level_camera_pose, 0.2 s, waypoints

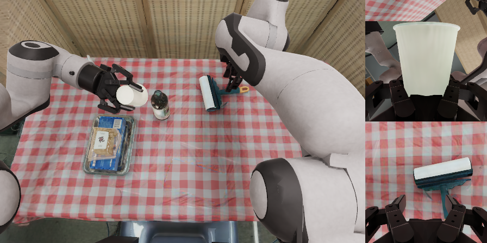R 170 708 433, -19 97 -17, 2 18 98, 65. L -138 548 282, 90 8 -42, 40 -50 77, 50. Camera 863, 0 93 36, 100 0 0
R543677358481597483502518598065 L465637320590508458540450577050

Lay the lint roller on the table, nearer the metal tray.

R547686365491599491493508599065 L469637328592509462538462584050
